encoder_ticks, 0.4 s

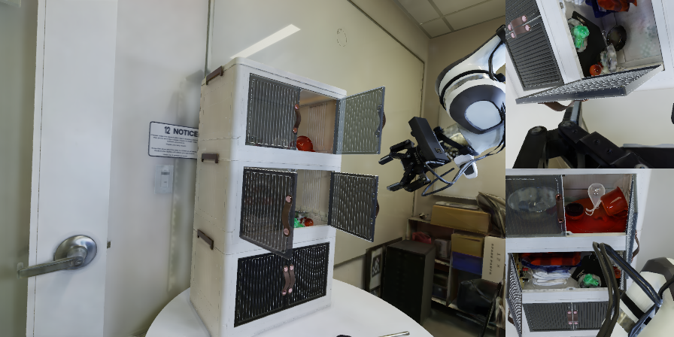R joints 12 -18 -32 -145 111 165 -21, 522 -186 515, 85 6 -52, 51 -31 80, 87. Camera 143 555 536, 82 -57 -3, -57 -82 6
2182,1839,1687,394,3310,3928,1804,87

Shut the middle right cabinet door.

2164,1932,1654,490,3267,3807,1666,87
